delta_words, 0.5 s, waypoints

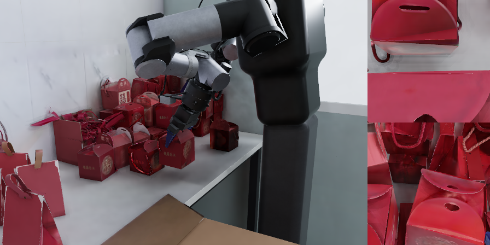R 20 240 1493, -66 60 45, 54 -3 84, 103. L -34 363 1126, -44 86 27, 51 0 86, 87. Camera 483, 0 25 97, 100 0 0

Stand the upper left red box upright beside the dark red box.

R left 13 down 2 near 30 tipnear 1 cw 3 tipright 1 L left 2 down 46 near 12 tipnear 1 open 14
